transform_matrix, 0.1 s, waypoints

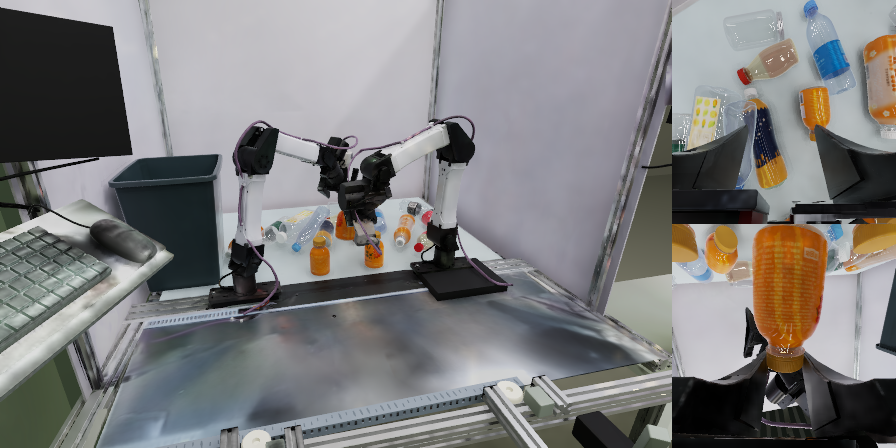R 107 -26 221, 79 17 -59, -15 99 7, 39. L 329 -48 180, 69 -39 -61, -53 -85 -5, 81. Camera -994 251 608, 91 -19 -37, -22 -98 -2
right matrix: -0.590 -0.153 0.793 0.107 -0.032 0.985 0.167 -0.026 -0.807 0.074 -0.586 0.221; gripper: 0.039
left matrix: 0.496 -0.527 0.690 0.329 -0.357 -0.848 -0.392 -0.048 0.792 -0.052 -0.609 0.180; gripper: 0.081

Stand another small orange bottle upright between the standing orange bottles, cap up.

right matrix: -0.559 -0.247 0.792 0.098 -0.175 0.968 0.179 -0.017 -0.811 -0.038 -0.584 0.163; gripper: 0.000
left matrix: 0.480 -0.497 0.723 0.331 -0.308 -0.867 -0.391 -0.094 0.821 -0.035 -0.570 0.144
